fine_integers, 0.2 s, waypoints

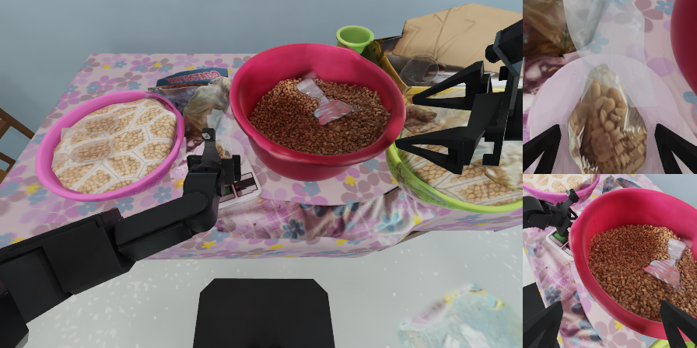R 442 -199 307, 48 65 -59, 86 -49 16, 85. L 550 138 40, 80 1 -60, 1 -100 0, 83. Base. Camera 219 24 529, 51 -1 -86, 0 -100 1
44242,-19876,30650,-21442,-13602,-12117,8504,55029,13848,3996,-28121,-175,-13982,8278,0,0,0

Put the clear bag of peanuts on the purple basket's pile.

44248,-19848,30652,-21438,-13607,-12119,8586,55366,13691,4074,-28977,-82,-12448,8360,0,0,0
